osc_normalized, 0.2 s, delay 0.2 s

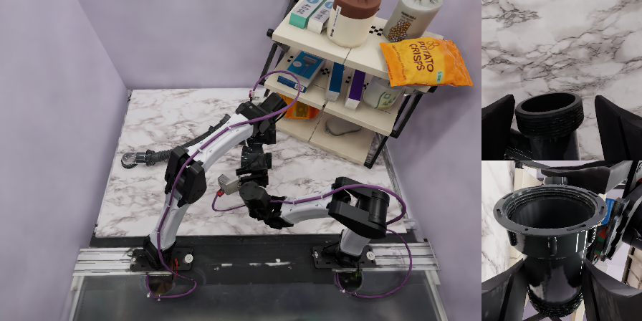R 287 -28 159, 98 11 -16, 16 7 98, 48. L 381 -22 145, 51 -1 -86, 0 -100 1, 74. Camera -156 39 940, 50 0 -87, -1 -100 0

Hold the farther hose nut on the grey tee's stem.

[0.042, -0.023, 0.007, -0.027, 0.047, 0.067, 0.91, 0.136, 0.066, 0.041, -0.122, -0.026, -0.041, -1.00]
